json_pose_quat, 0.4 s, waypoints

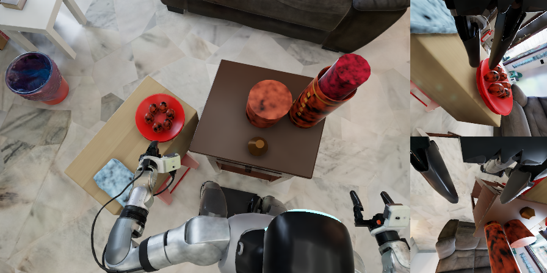R 172 -276 882, 88 18 -43, -19 98 1, 78. L 205 346 795, 70 15 -70, 68 15 71, 19. Camera 55 148 1609, 26 6 -96, 20 -98 -1
{"right": {"position": [0.172, -0.276, 0.882], "rotation": [0.529, -0.080, 0.843, 0.054], "gripper": 0.078}, "left": {"position": [0.205, 0.346, 0.795], "rotation": [0.244, 0.579, 0.718, 0.301], "gripper": 0.019}}

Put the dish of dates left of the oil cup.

{"right": {"rotation": [0.529, -0.081, 0.843, 0.054]}, "left": {"position": [0.217, 0.345, 0.775], "rotation": [0.245, 0.578, 0.716, 0.305], "gripper": 0.018}}
